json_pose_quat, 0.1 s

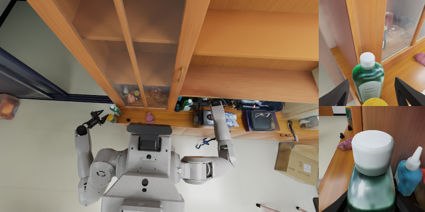R 502 -289 145, 2 95 -30, 100 -2 -1, 47. L 352 422 197, 78 -55 -31, -58 -82 -1, 59. Camera 51 -44 1274, 34 2 -94, 6 -100 0
{"right": {"position": [0.502, -0.289, 0.145], "rotation": [0.415, -0.578, -0.563, -0.421], "gripper": 0.047}, "left": {"position": [0.352, 0.422, 0.197], "rotation": [0.175, 0.770, -0.248, 0.562], "gripper": 0.059}}

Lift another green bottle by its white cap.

{"right": {"position": [0.505, -0.296, 0.150], "rotation": [0.412, -0.583, -0.559, -0.422], "gripper": 0.005}, "left": {"position": [0.368, 0.421, 0.187], "rotation": [0.177, 0.773, -0.242, 0.560], "gripper": 0.060}}
